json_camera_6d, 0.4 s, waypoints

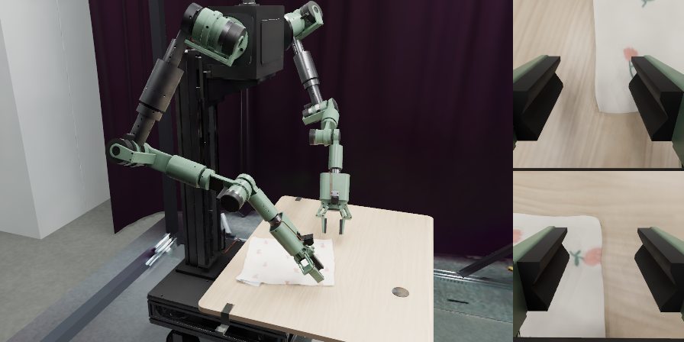R 176 285 1284, 63 76 19, -13 34 -93, 44. L 255 200 1517, -8 97 -24, -99 -5 11, 44. Base. Camera 756, 0 -94 -34
{"right": {"position": [0.176, 0.285, 1.284], "rotation": [0.769, -0.561, -0.308, -0.126, 0.339, -0.932], "gripper": 0.044}, "left": {"position": [0.255, 0.200, 1.517], "rotation": [-0.096, -0.252, -0.963, -0.992, -0.053, 0.113], "gripper": 0.044}, "base": [0.000, 0.000, 0.000]}

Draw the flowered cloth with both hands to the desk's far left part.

{"right": {"position": [0.183, 0.309, 1.293], "rotation": [0.768, -0.560, -0.310, -0.127, 0.341, -0.932], "gripper": 0.033}, "left": {"position": [0.252, 0.225, 1.517], "rotation": [-0.100, -0.253, -0.962, -0.991, -0.056, 0.118], "gripper": 0.032}, "base": [0.000, 0.000, 0.000]}
